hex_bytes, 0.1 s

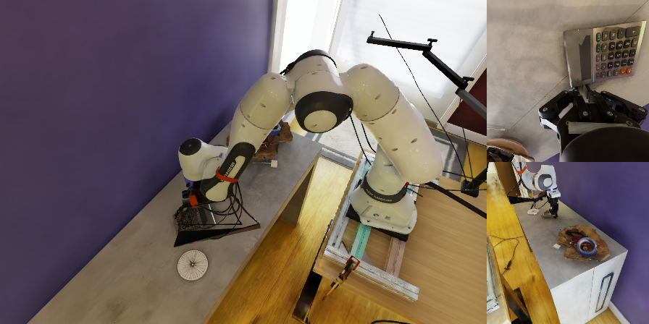R -165 1019 601, -1 100 2, -98 0 -19, 20. Camera 1032, 0 79 62, 100 0 0

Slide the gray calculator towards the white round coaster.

85E7CA7FF80180B8E6C4D
